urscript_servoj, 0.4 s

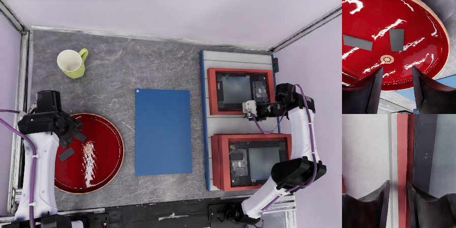R joints -16 134 119 -84 -27 -110, 427 -373 63, -1 49 -87, 100 4 1, 26. L joints 8 109 86 -67 -2 -49, 336 331 83, 1 3 -100, 84 -55 0, 44. Camera 307 171 900, 13 -23 -96, -1 -97 23
servoj([-0.2858, 2.3328, 2.0764, -1.4716, -0.4731, -1.9163]) # right
rq_move(176) # right
servoj([0.1420, 1.8952, 1.5030, -1.1629, -0.0321, -0.8512]) # left
rq_move(120) # left

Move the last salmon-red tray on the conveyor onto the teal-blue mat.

servoj([-0.2849, 2.3206, 2.0558, -1.4466, -0.4871, -1.9073]) # right
rq_move(212) # right
